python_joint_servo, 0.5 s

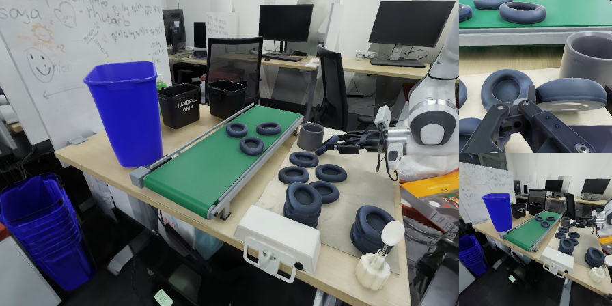R joints -17 41 -19 -124 120 108 22, 597 -208 67, 87 37 -31, 39 -92 0, 73. Camera 180 481 465, 72 -45 -53, -53 -85 0
arm.servo_j([-0.292, 0.707, -0.332, -2.158, 2.093, 1.883, 0.383])
arm.gripper.move(0.073)

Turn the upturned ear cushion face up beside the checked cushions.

arm.servo_j([-0.292, 0.705, -0.335, -2.156, 2.081, 1.879, 0.392])
arm.gripper.move(0.089)
